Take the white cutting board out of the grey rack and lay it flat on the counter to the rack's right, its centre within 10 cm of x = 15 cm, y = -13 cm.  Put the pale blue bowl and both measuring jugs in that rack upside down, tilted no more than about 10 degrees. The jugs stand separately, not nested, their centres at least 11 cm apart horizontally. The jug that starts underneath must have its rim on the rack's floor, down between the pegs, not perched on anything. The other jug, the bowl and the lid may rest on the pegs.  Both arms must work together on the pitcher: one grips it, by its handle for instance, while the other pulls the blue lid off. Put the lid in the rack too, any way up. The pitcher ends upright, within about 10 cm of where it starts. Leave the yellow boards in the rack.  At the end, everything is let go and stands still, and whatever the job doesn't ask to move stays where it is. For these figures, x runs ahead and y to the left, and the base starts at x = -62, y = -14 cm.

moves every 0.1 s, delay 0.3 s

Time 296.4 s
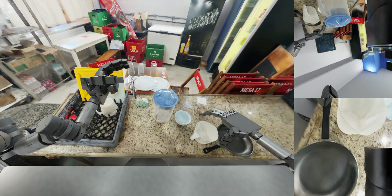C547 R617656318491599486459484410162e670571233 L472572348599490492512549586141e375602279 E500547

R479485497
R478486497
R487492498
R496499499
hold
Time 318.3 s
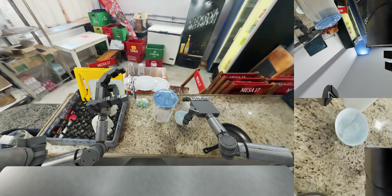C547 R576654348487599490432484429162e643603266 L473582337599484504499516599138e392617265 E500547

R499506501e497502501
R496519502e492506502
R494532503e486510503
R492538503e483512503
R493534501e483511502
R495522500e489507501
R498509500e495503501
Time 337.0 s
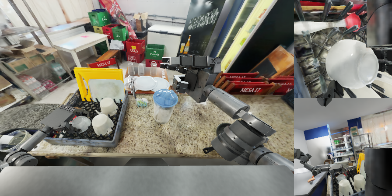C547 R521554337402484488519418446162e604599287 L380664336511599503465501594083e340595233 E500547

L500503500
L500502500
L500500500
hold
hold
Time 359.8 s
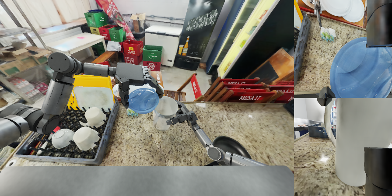C547 R538639343406531483491431428162e631612254 L486591342489599488566517574135e405578299 E500547

R525484494
R528481492
R530479491
R532476489
R534475488
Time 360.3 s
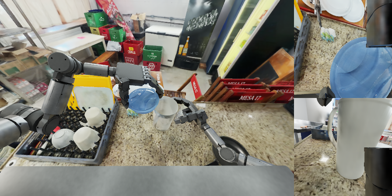C547 R549631340406531483491431428162e641607249 L486591342488599488566517574135e405578299 E500547

R520487493
R505498498
hold
hold
hold
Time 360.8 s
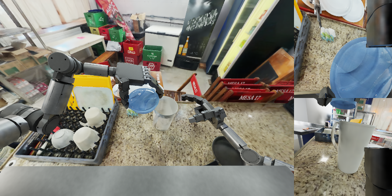C547 R563620336406531483490431428162e653598242 L487591342488599488566517573135e405579299 E500547

L498501501e498501500
L494505504500499499500e492503500
L488510509501498498500e483505500
L480515512501497499500e476506499
L473519514500496499500e469507497
L467523517500495498500e462507495
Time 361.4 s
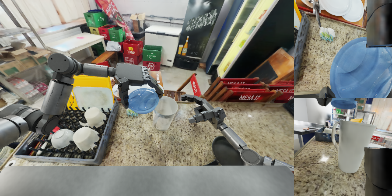C547 R563621336406531483490431428162e653598242 L485592343490599488566516574135e403579298 E500547

L460526518500493497500e457507492
L453528517499491497500e452506487
L446530516498489498500e450503483
L440531515498487498500e449500479
L433531514497485498500e448496475
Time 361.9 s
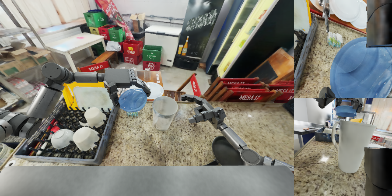C547 R563621336406531483490431428162e653598242 L468603352496599489559512580135e384582295 E500547

L427530512496483499500e450491471
L422528509496481500500e452487467
L416527506496479501500e455484464
L412525502496477502500e460480462
L411522498496477504500e465477462
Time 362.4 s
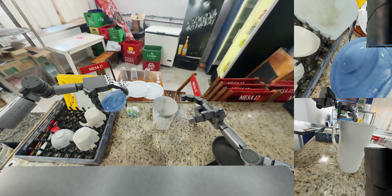C547 R563621336406531483490431428162e653598242 L434618359504599484535513593135e357580282 E500547

L411518493496477505500e471475463
L413514489496477504500e477474464
L417511486496478505500e482475468
L425508484496480505500e487476472
L435506483497483505500e491479476
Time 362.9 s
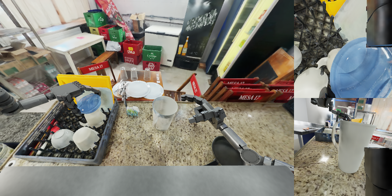C547 R563621336406531483490431428162e653598242 L391629360507598481497519598135e339570264 E500547

L448503484497487504500e494483481
L462501487498490503500e496487486
L479500493499494502500e498492492
L492501497e499498497
hold
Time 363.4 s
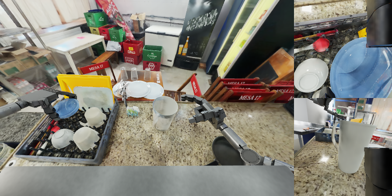C547 R563621336406531483490431428162e653598242 L352633351506597477460524589135e332558249 E500547

hold
hold
hold
L501506500
L501512500
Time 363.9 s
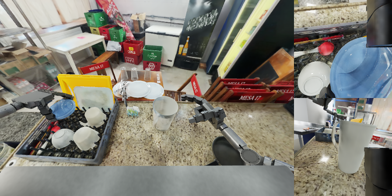C547 R563621336406531483490431428162e653598242 L348633349506597476457524587135e332556248 E500547

L500513500
L501513500
L501514500
L500514500
L500513500
L501513500
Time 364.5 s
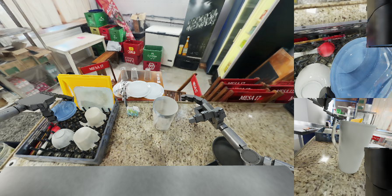C547 R563621336406531483490431428162e653598242 L347639349505597476456524587135e332559249 E500547

L501513500
L501513500
L500511500
L500510500
L500508500
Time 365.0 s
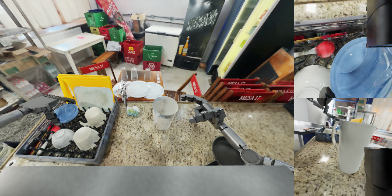C547 R563621336406531483490431428162e653598242 L347645349505597476456524587135e333563251 E500547

L501506500
L501505501
L501503501
L500501500500500500514
L500501500500500500511
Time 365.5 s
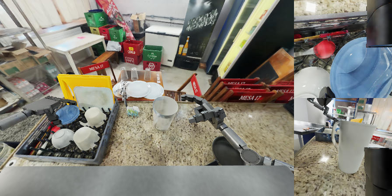C547 R563621336406531483490431428162e653598242 L347650349505597476456524587135e334566252 E500547

L500501500500500500518
L500500500500500500515
L500495500500500500509
L500491500
L502485501
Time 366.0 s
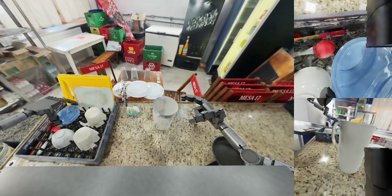C547 R563621336406531483490431428162e653598242 L347651349506597476456524587156e334566252 E500547

L503480501
L507477500501501500475
L510475500501501500475
L515475500500500501460
L518475500500500501464
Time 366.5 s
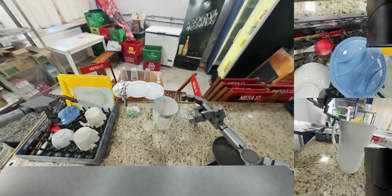C547 R563621336406531483490431428162e653598242 L350643349507597476457524587154e333562250 E500547

L520474501501501501460
L521473501501501501464
L512485500500501501487
L502494500
L501498501
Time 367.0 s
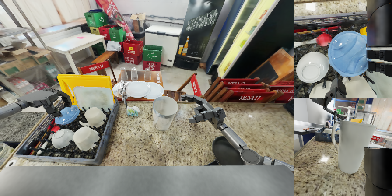C547 R563621336406531483491431428162e653598242 L358630349507597476457524587074e332554247 E500547

R500503500
R500503500
hold
hold
hold
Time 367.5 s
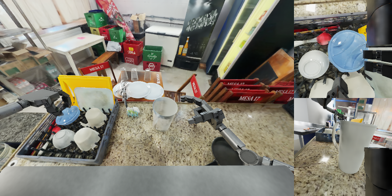C547 R558626330406531483490431428162e647602236 L355633344506597476458524587067e326556242 E500547

hold
hold
hold
L502500501500501501500e500500501
L509501502500504502500e501501505
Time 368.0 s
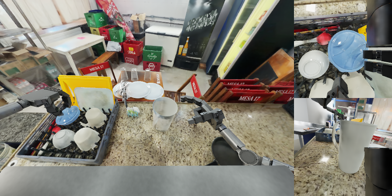C547 R558627330406531483490431428162e647602236 L355633344506597476457524587067e326556243 E500547

L519502503500508503500e502504509
L528504504500512504500e503507514
L535506504500516506500e504509518
L540506505500518508500e506510522
L544506505501520509500e508511525
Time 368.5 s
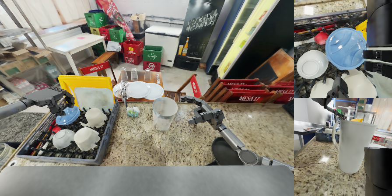C547 R558627330406531483490431428162e647602236 L360634345500597476464523591067e327557246 E500547

L545507504502522511500e511513527
L546505505502521511500e513514528
L546504506503521512500e516515529
L545502507504521513500e519516530
L544499509506519514500e522517529
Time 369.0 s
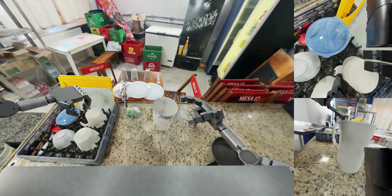C547 R558627330406531483490431428162e647602236 L380637348477595480493518598067e330563256 E500547

L542497512507517514500e524517527
L539493513508515513500e526516526
L537488514509513512500e527515523
L535485515510510512500e529515521
L533482516510507511500e529513519
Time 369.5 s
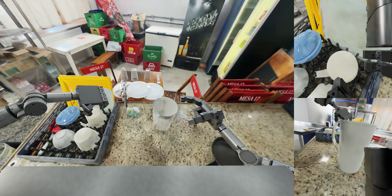C547 R558627330406531483490431428162e647602236 L405638353447585505527512595067e342573273 E500547

L530479515510506509500e529512517
L527477513510504507500e527511513
L523477512509501506500e526509511
L519478510508500505500e524507509
L516479508507500503500e520505507
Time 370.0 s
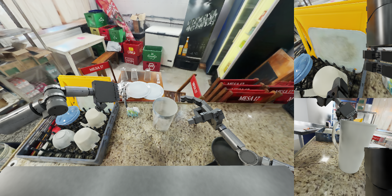C547 R558627330406531483490431428162e647602236 L422629361433568529540501592067e357581283 E500547

L512483506505500502500e516504505
L509487504504499502500e513502504
L506492501e507501502
L503497500e502500501
hold
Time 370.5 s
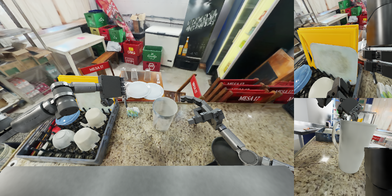C547 R558627330406531483490431428162e647602236 L429619366428559536540493591067e367585287 E500547

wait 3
L500501503e501499500
L501508511501502502500e506501501
L501516520501504503500e512504502
L502523525500504503500e518506503
L502528526501503504500e521506503
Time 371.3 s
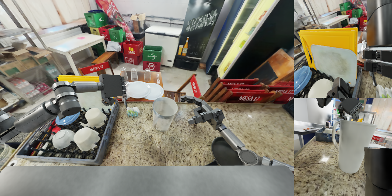C547 R558627330406531483490431428162e647602236 L431618368427557538540491591067e370585288 E500547

L503531523501503504500e521505502
L502530518500503503500e519505501
L500524513500502503500e515504500
L500515507e509502500
L501505502e503500500
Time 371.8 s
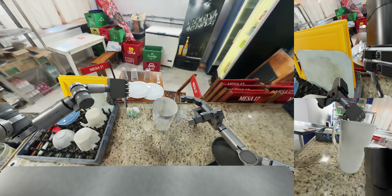C547 R558627330406531483490431428162e647602236 L431632381426550545548493588067e379588289 E500547

hold
hold
hold
hold
L494499499
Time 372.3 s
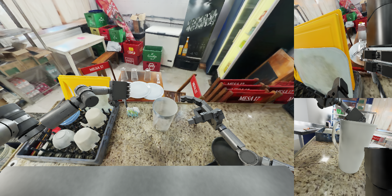C547 R558627330406531483490431428162e647602236 L431638384425549545549494587067e383589289 E500547

L489499499
L487499499501501500500
L486500499
L487499499
L488499500
L490499501
L491499500
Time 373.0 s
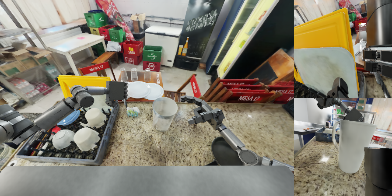C547 R558627330406531483490431428162e647602236 L427637383426549547550493586067e378589288 E500547

L493498498
L495497497
L497497493
L497496491
L497495490
